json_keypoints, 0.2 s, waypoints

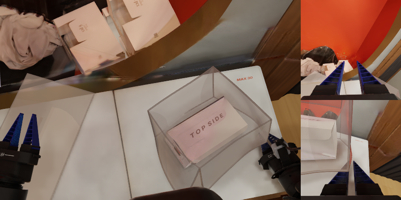R 305 -409 56, 90 18 -40, 27 -95 17, 15. L 389 244 392, 94 -32 11, -33 -82 47, 41. Camera 130 -2 1168, 31 -6 -95, -18 -98 0
{"right": {"points": [197.0, -430.9, 104.5, 300.0, -392.7, 53.0, 309.3, -426.1, 59.0]}, "left": {"points": [275.6, 281.9, 378.2, 378.5, 218.9, 406.1, 398.7, 268.8, 377.5]}}

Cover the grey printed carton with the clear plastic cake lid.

{"right": {"points": [183.9, -433.2, 98.1, 281.3, -397.3, 35.6, 291.3, -429.6, 42.1]}, "left": {"points": [275.5, 281.8, 378.3, 378.4, 218.8, 406.3, 398.7, 268.9, 377.5]}}
